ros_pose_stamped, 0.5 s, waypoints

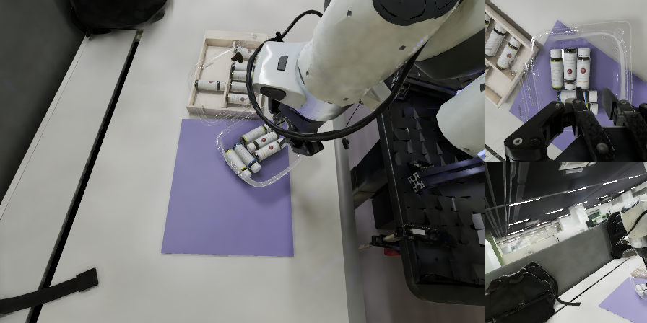R 398 62 124, 16 -22 -96, -54 80 -27, 29. Camera 452 351 566, 3 -45 -89, -100 -7 0
pose: {position: {x: 0.3976, y: 0.0618, z: 0.1245}, orientation: {x: -0.292, y: 0.946, z: -0.131, w: 0.043}}
gripper: {position: 0.0294}

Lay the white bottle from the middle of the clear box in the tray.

pose: {position: {x: 0.4109, y: 0.0664, z: 0.1004}, orientation: {x: -0.300, y: 0.939, z: -0.161, w: 0.050}}
gripper: {position: 0.0292}
